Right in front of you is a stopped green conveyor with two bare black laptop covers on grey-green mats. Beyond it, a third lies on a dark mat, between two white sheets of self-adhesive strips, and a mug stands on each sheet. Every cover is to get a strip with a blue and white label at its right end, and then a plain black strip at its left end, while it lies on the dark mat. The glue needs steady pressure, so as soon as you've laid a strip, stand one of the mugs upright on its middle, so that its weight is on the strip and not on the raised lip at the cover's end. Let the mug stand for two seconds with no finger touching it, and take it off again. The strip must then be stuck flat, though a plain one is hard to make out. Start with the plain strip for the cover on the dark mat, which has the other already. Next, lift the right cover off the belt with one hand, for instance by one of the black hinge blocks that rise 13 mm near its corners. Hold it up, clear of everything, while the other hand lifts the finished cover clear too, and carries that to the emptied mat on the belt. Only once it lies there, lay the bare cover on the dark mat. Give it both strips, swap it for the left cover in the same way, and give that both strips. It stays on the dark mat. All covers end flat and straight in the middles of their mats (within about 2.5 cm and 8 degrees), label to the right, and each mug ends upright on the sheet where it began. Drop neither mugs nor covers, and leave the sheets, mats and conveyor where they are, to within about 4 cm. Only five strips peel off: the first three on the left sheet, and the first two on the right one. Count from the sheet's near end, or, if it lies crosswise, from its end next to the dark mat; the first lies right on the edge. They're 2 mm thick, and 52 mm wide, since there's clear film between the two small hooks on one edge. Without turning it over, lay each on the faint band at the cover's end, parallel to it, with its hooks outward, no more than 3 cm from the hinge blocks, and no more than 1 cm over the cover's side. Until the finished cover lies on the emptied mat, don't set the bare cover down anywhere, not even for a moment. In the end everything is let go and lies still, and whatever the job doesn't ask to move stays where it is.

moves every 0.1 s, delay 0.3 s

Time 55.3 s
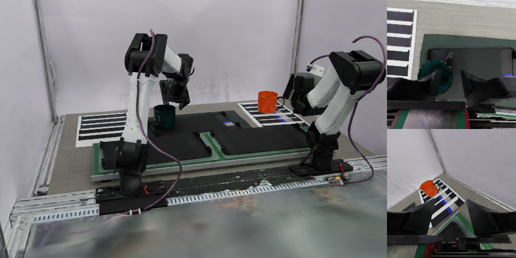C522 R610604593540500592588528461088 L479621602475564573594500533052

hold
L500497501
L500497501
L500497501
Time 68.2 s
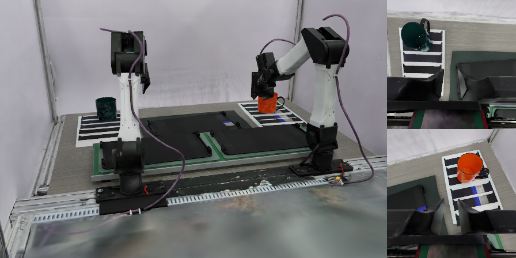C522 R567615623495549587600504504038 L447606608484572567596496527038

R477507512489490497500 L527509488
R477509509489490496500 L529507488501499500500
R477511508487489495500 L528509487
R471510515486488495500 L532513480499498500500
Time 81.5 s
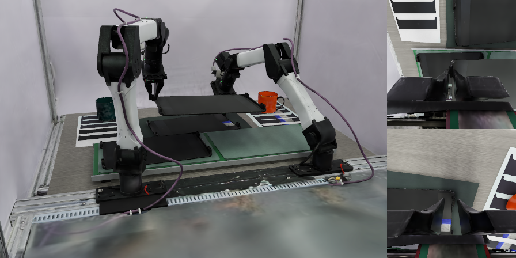C522 R532632639477582553593502538038 L466593552487587547597501526010

R509520496497503496500 L501497504
R509518496497503496500 L500498503
R508517496497503497500 L500498502
R506513497497502498500 L500498501
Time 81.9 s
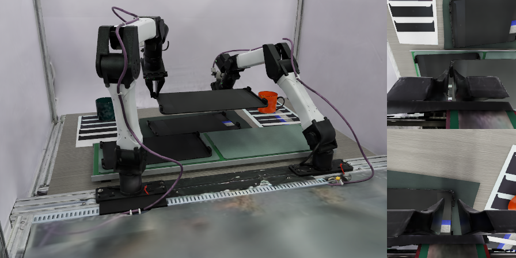C522 R532634638477582553593502537038 L467592553490586550597497525010

R504506498 L500498501
R502500500
R502498501
R502498501
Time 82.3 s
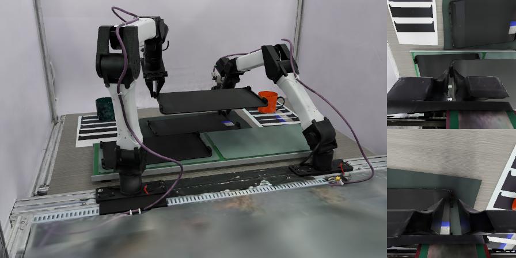C522 R533638637480584550593500536038 L467592553490586550597497525010

R502498501
R501498500
R502498500
R501498501
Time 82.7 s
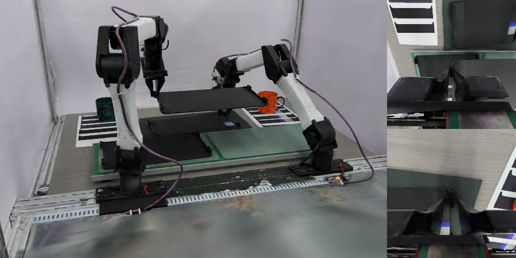C522 R533638637480584550593500536038 L467591553490585551597497525010

R501499500
R501498501
R501499500
R501499500
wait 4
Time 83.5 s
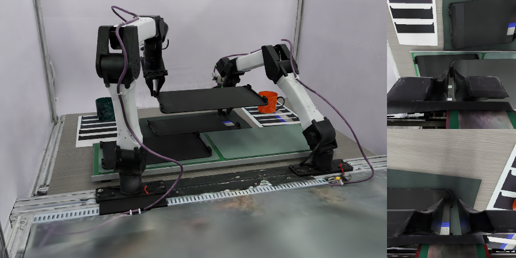C522 R534638637481584551594501535038 L467591553490585551597496525010

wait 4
R500499500500500499462
R500499500500500499462
R500499500501500499477
R500499500501500499491
R500499500500500499491
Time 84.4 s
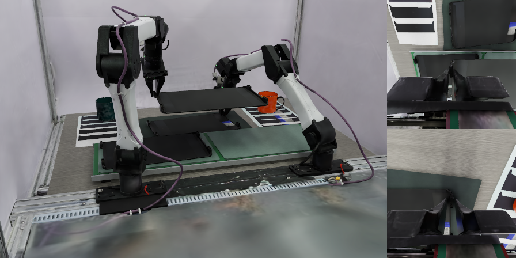C522 R534638637480584550594501535009 L467591553490586550597497525010

R500499500501500499491
R500486501
R500473502
R499453504500501500491
R496437507500503502491
R502431503500505505491
R512435495499506507491
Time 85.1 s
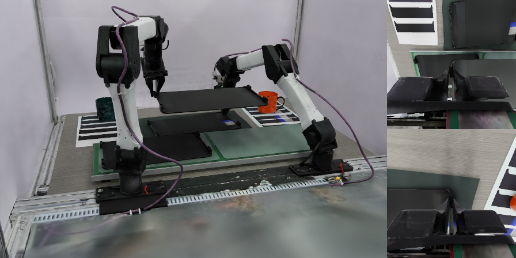C522 R535631639484584551594497534010 L467591553490586550597497525010

R528463480493507505491
R538478475491506505491
R542476476494506506491
R528469483498505509491
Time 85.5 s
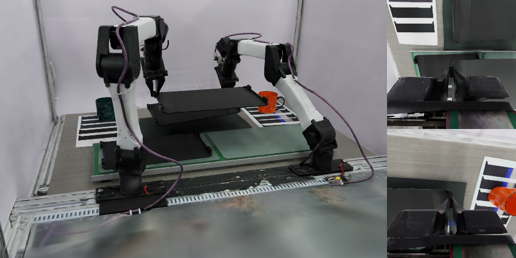C522 R537617640486584553595497531010 L467591553490586550597497525010

R522465487503502511491
R519469487505499511491
R524477482504498511491
R516476490505497511491
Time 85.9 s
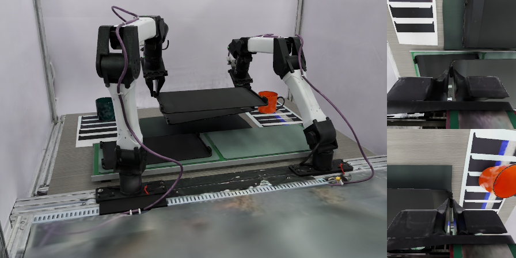C522 R553617634493588547597495523010 L467591553490586550597497525010

R516474495507497511491
R516475494508497511491
R521479487507496511491
R515479489506496511491
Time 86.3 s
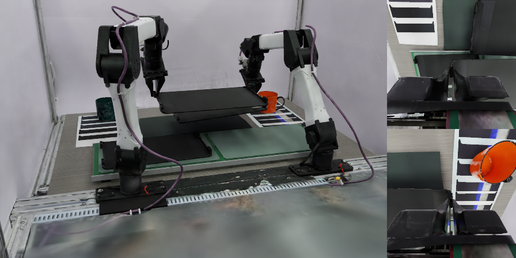C522 R565616628494589544598496521010 L467591553490586550597497525010

R513477488507496511491
R511478485508496511491
R513482476506495510491
R508482480506495510491
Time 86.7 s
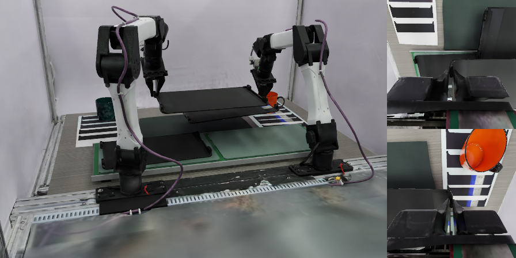C522 R577615622494589545598496521010 L467591553490586550597497525010

R508481481507496510491
R508484479507496510491
R511488472506496510491
R507487478505496509491
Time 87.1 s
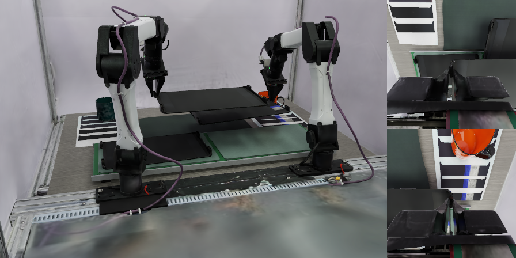C522 R585613613493589546598497521010 L467591553490586550597497525010

R507486479506496509491
R506487478505495509491
R511492469504495509491
R507492475504495509491
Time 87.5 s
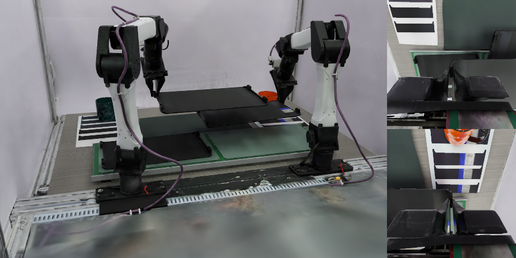C522 R591612605493588547598497521010 L467591553490586550597497525010

R507494474503495509491
R507496473503495509491
R511501466501495509491
R506500472501495508491
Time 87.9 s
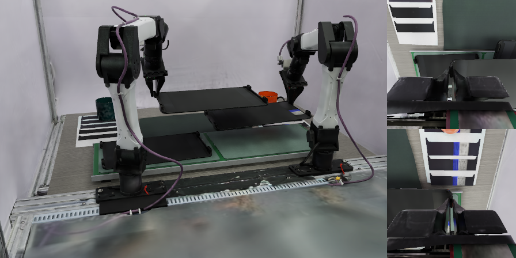C522 R600611596492587549598497521010 L467591553490586550597497525010

R500511479502495508491
R493524485502494508491
R493534487501495509491
R492522495503496508491
